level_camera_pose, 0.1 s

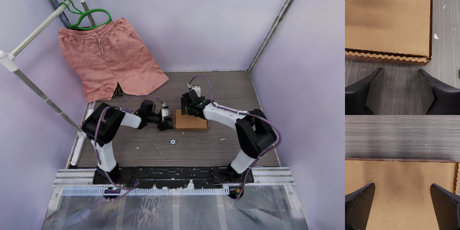R 106 778 475, 0 75 66, 100 -3 3, 77. L -19 830 415, 91 41 9, 10 -1 -100, 50. Camera 855, -1 87 49, 100 1 0
R526694369500575566600497503077 L495708354591541509510499400050

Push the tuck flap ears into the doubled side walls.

R527699368503575566600497499078 L495708354591541509510499401050
